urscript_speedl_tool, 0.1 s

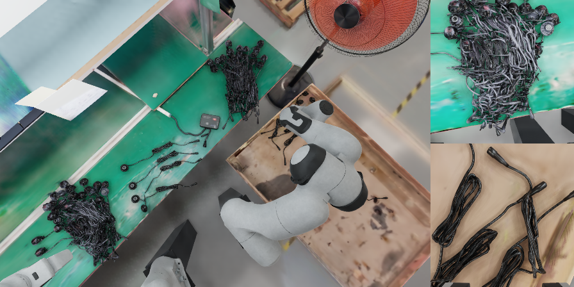R 431 1103 295, -12 99 4, -93 -12 35, 46. L -562 793 -309, 0 100 5, 81 -3 59, 78. Camera 1246, 0 99 16, 100 0 0

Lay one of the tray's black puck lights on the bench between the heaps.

speedl(in_tool([-0.019, 0.035, 0.006, -0.04, 0.03, -0.09]), a=5) # right
rq_move(100) # right
speedl(in_tool([0.000, 0.000, 0.000, 0.00, 0.00, 0.00]), a=5) # left
rq_move(0) # left
